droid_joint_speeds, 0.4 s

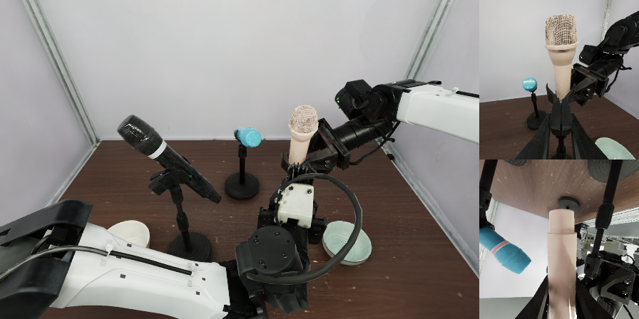R joints 21 109 98 -62 -66 92, 321 -117 243, -20 90 -39, -91 -32 -26, 32. L joints -81 124 82 60 -69 18, 234 -90 255, 97 -20 10, -20 -98 -2, 28. Camera -86 8 581, 77 -1 -63, -1 -100 0

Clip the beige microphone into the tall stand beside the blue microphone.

[0.04, -0.11, -0.20, 0.17, 0.01, 0.09, 1.00, 0.00, 0.00, 0.00, 0.00, 0.00, 0.00, 1.00]
